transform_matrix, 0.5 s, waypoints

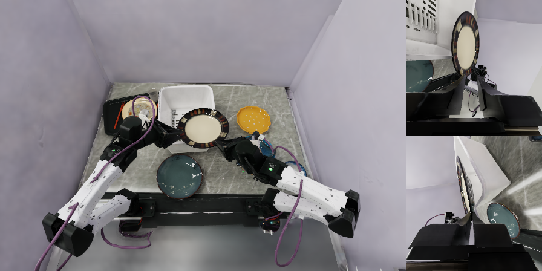R 218 -75 235, 83 38 -42, -34 -25 -91, 5. L 232 96 281, 60 -71 -37, 23 -28 93, 33. Camera -174 17 959, 51 -3 -86, -1 -100 3
right matrix: 0.451 -0.341 0.825 0.218 -0.889 -0.252 0.382 -0.075 0.078 -0.906 -0.417 0.235; gripper: 0.005
left matrix: 0.767 0.235 0.597 0.232 0.641 -0.284 -0.713 0.096 0.002 0.930 -0.369 0.281; gripper: 0.033

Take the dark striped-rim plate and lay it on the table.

right matrix: 0.348 -0.307 0.886 0.231 -0.934 -0.194 0.299 -0.087 0.080 -0.932 -0.354 0.254; gripper: 0.000
left matrix: 0.770 0.240 0.592 0.233 0.638 -0.280 -0.717 0.094 -0.007 0.930 -0.369 0.276; gripper: 0.032
